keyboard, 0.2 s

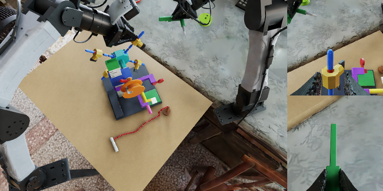R 123 612 619, -75 67 -5, -9 -3 100, 14. L -46 444 381, 71 67 23, 35 -4 -94, 29. Camera 709, -2 93 37, 100 2 0

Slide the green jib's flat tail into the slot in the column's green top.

R> a3 r9 s28 q1 l1 x6 L> a22 r14 s4
